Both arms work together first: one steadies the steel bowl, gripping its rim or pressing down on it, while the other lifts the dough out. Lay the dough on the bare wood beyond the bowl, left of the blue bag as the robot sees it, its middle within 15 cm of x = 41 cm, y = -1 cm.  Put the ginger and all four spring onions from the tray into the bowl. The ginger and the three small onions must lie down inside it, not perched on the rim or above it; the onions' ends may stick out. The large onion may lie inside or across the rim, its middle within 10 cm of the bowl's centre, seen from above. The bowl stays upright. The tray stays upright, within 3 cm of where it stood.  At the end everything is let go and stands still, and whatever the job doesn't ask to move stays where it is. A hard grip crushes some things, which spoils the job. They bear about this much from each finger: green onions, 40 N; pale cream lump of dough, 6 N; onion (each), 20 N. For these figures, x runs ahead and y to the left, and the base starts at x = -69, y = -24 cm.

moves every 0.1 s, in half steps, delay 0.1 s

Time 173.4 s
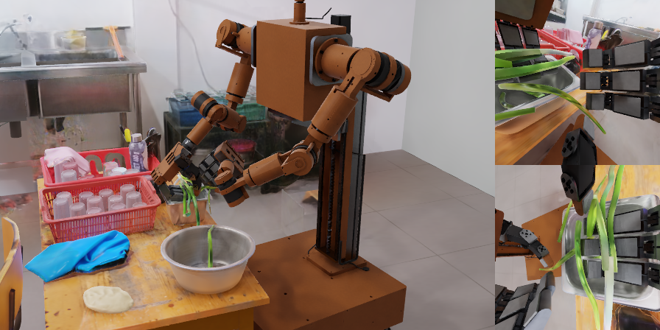C520 R455699725579561501549437440012e491658815 L470706760434574488445464575011e546642674 E500545

hold
hold
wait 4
L500502500500500500496
hold
L500502500500500500506
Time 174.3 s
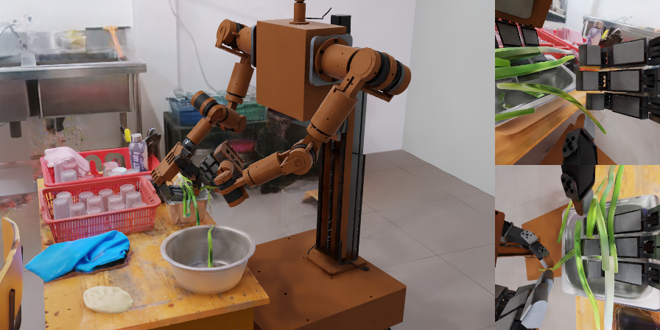C520 R455699725579561502549437440012e491658815 L470706760434574488445464575003e546642674 E500545

L500500500500500500505
L500500500500500500505
L500502500500500500505
L500502500500500500505
L500500500500500500505
L500500500500500500506
L500502500500500500506
hold
L500500500500500500505
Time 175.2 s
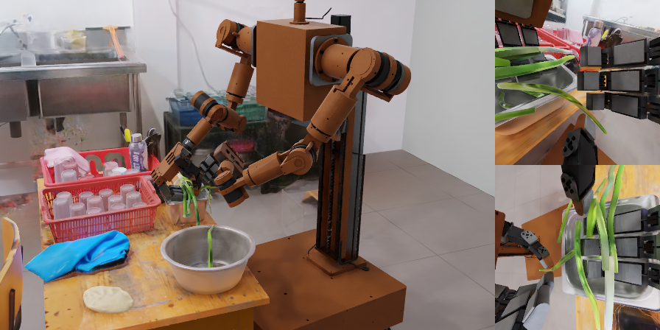C520 R455699725579561502549437440012e491658815 L470706760434574488445464575004e546641674 E500545

L500500500500500500505
hold
L500500500500500500505
L500500500500500500505
L500502500500500500505
R500494500499502502500 L500500500500500500505
R500488500 L500500500500500500505
R498478499497502501500 L500502500500500500505
R497472498496504500500
R495468497495504501500 L500500500500500500505
R494466499495504501500e482500499 L500500500500500500505
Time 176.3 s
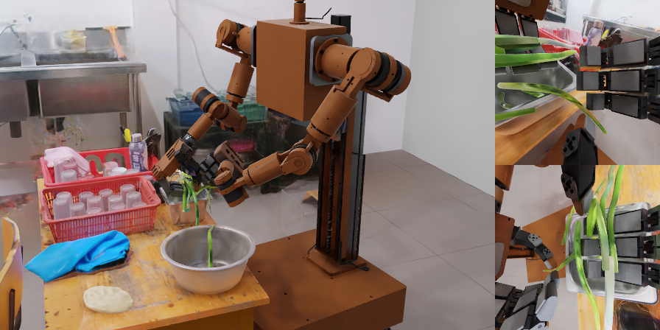C520 R455695725579561498548436440012e491658815 L470706760434574488445464575003e546641674 E500545

R492464498495504501500e479498497 L500502500500500500505
R489462498495506501500 L500502500500500500506
R489460496494506503500 L500500500500500500505
R485456494494506503500
R482454494494504503500 L500502500500500500505
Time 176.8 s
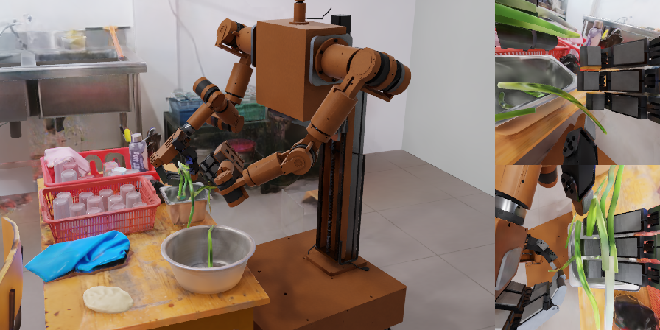C520 R452684724577563491547434441012e488657813 L470706760434574488445464575003e546641674 E500545

R482456494494504503500e469494489 L500502500500500500505
R481454493495504501500e464492486 L500494500500500500505
R477452496496504502500 L500488500500500500506
R478450494495504501500 L499478502500500500506
R477448491 L500472500
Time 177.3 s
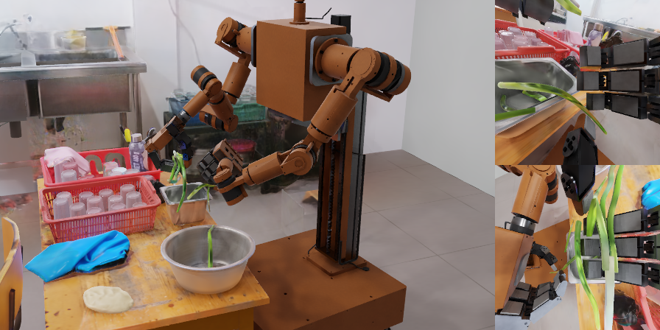C520 R447671723576564485546432443012e482655808 L469703760434574488445464575004e546642673 E500545

R479456492497502501500 L500470500e506508478
R482462494496502502500e462486485 L500470500500500500505e504506477
R490478497e465492496 L501478498500500500505
R494490499 L498484499
L500494500
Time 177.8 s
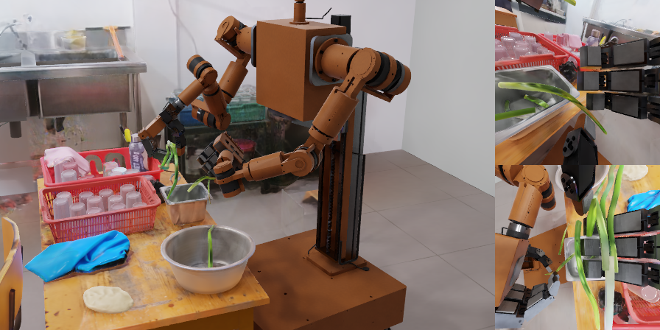C520 R442662722574564482546431444012e475652804 L469696760435575488445464575004e548644670 E500545

hold
hold
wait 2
L504486498
L509472496
L513458489501498503500
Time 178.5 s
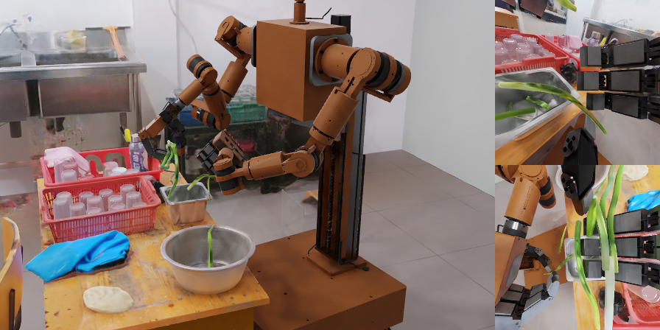C520 R442662722575564482546431444012e474652803 L469693759435575487445464575004e549645668 E500545

L518452485502496501500
L516456479502494501500
L514460476503494502500
L517466463503494502500
L517474450503492502500
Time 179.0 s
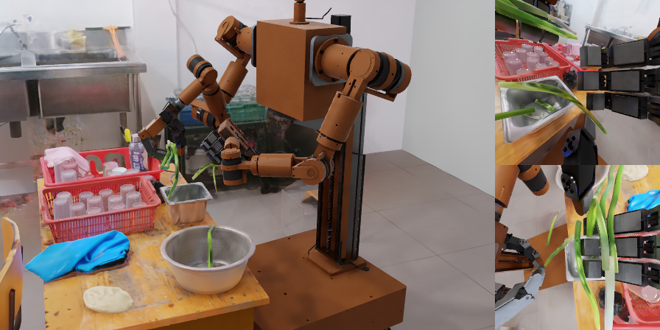C520 R442662722575564482546431444012e475652804 L474681754434574486442462572004e557649660 E500545

L522478430505488503500
L527478417506486501500
L533480403508482502500
L535482395508480502500
L537486392508480502500
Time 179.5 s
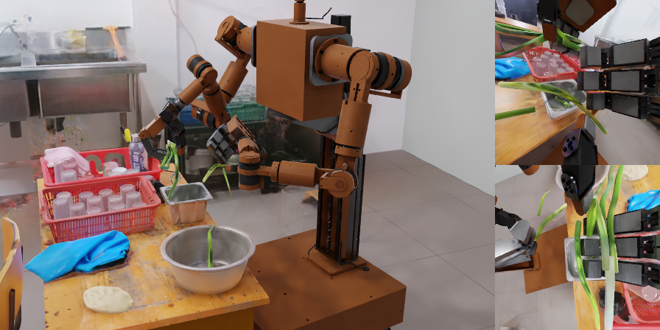C520 R442662722575564482546431444012e475652804 L481675733435574482434456562004e574654647 E500545

L536488394510480503500
L528490396511478502500
L518492397511476502500e583500483
L473492374513472505500e549502496
L432492353516468505500
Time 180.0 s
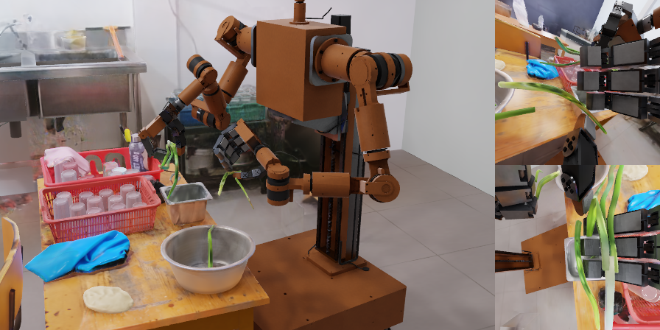C520 R442662722575564482546431444012e475652804 L486671704437573476425449542004e595655637 E500545

L397490342516464505500
L379490338518462506500
L386490358518466506500e426504515
L399490379513472505500e424500516
L437498422508482502500
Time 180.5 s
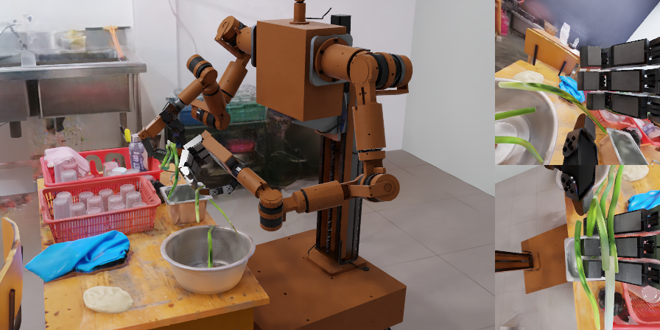C520 R442662721575564482546431444012e474652803 L456669661443575466419441505004e586655638 E500545

L472502461506490501500
L491524476503494502500
L498542487
L501558491503498499500
L501568491
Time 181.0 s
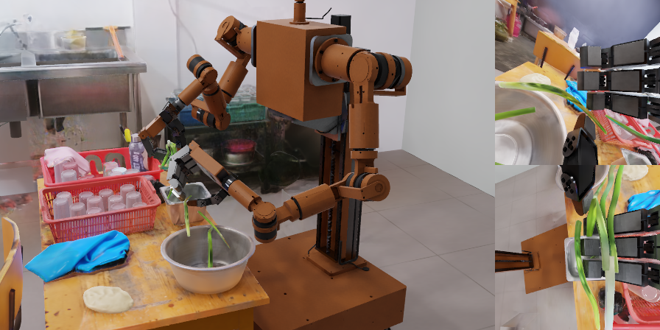C520 R442662722575564482546431444012e475652804 L452677654444575465420440499004e579655639 E500545

L501572494502498501500
L500574496
L499560497
L499548497501498498500
L501532498e482500511
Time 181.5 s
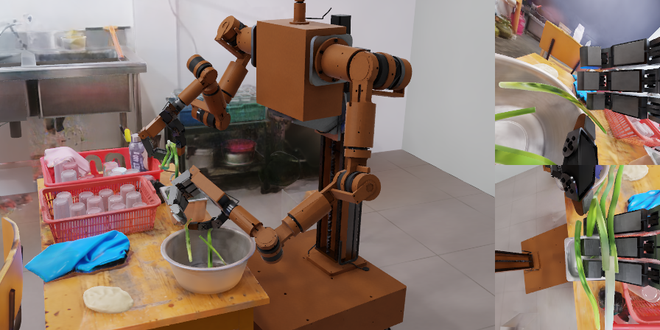C520 R442662722575564482546431444012e475652804 L452692652444575465420440497004e574654641 E500545

L498512499
L501506503
hold
hold
hold
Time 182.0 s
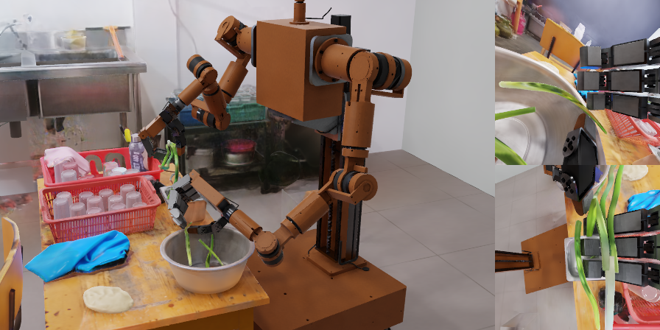C520 R442662722575564482546431444012e475652804 L452695653445575465420440497004e571654642 E500545

L502500501502500501508
L502500501502500501508
L500500500500500500511
L500502500500500500513
L500502500502500501509
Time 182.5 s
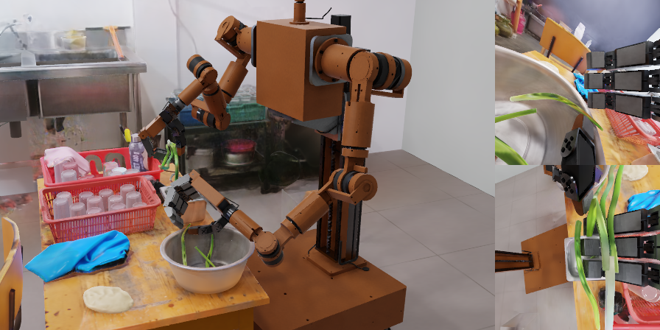C520 R442662722575564482546431444012e475652804 L452695653445576465420440497022e572654643 E500545

L500500500502500501508
L509492505
L514484508500500500505
L517474510500500500505
L518470508
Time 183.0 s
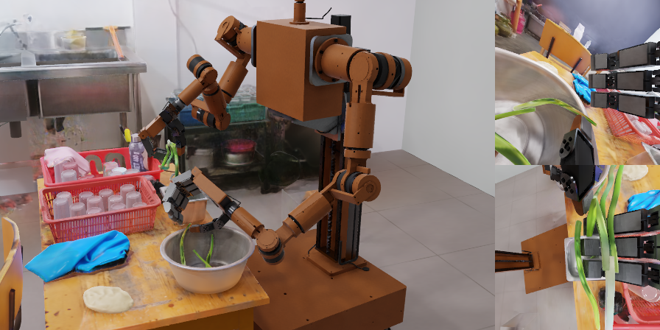C520 R442662722575564482546431444012e475652804 L454692654444576466420440497032e574655643 E500545

L503450499
L490438490
L481422477
L475410472
L480424467499500502505
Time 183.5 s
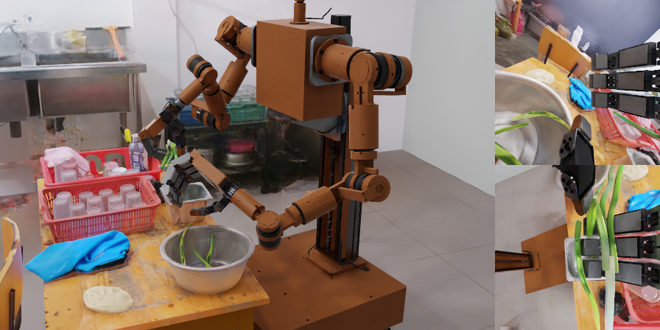C520 R442662722575564482546431444012e475652804 L453676652445577466420441496033e580656641 E500545

L487440467499500502505
L514464467502496497500e515502495
L542482464504490493500e544512504
L571490457507482488500
L592494452512476484500
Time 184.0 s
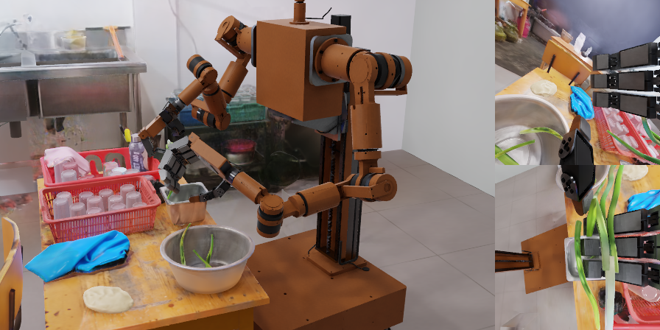C520 R442662722574564482546431444012e475652804 L456663643449579465418443491037e585655638 E500545

L595498444514472480500
L590500439513470477500
L567500428513468477500
L546500420512470479500e545494494
L538496406513466477500e534488478
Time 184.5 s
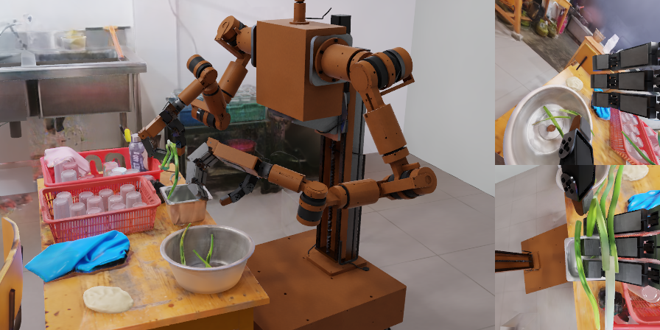C520 R442662722575564482546431444012e474652804 L478662627476591467415464462037e610655638 E500545

L537496392516462472500
L536496387516460472500
L536496387513460473500
L531498402511468476500
L525498417509472480500e520446429
